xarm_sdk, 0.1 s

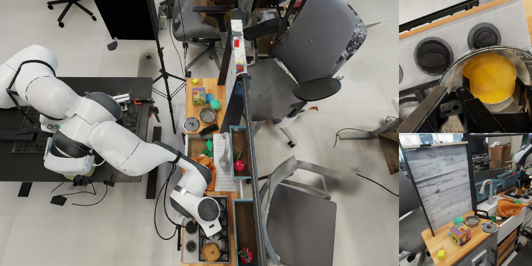R 635 -385 68, -7 2 -100, 27 96 0, 53. Camera 632 -429 1096, -2 40 -92, 100 5 0
arm.set_servo_cartesian([634.7, -384.9, 67.7, -179.9, -4.2, 164.5])
arm.set_gripper_position(503)

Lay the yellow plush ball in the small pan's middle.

arm.set_servo_cartesian([633.8, -383.1, 69.8, -180.3, -4.4, 164.5])
arm.set_gripper_position(116)
